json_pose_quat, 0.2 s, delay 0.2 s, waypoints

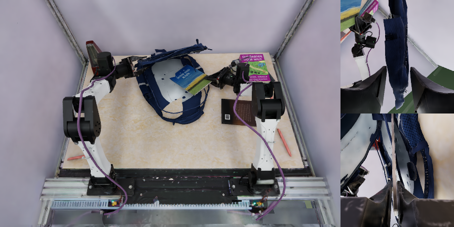R 551 -151 60, 59 75 -31, -20 -23 -95, 8. L 510 160 235, 60 -75 -27, 65 27 71, 40. Camera -151 17 956, 48 3 -88, 0 -100 -3
{"right": {"position": [0.551, -0.151, 0.060], "rotation": [0.558, -0.762, 0.269, -0.187], "gripper": 0.008}, "left": {"position": [0.510, 0.160, 0.235], "rotation": [0.603, 0.605, 0.519, -0.021], "gripper": 0.040}}

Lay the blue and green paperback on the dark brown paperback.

{"right": {"position": [0.534, -0.170, 0.088], "rotation": [0.594, -0.736, 0.260, -0.197], "gripper": 0.000}, "left": {"position": [0.509, 0.156, 0.235], "rotation": [0.604, 0.611, 0.512, -0.021], "gripper": 0.015}}
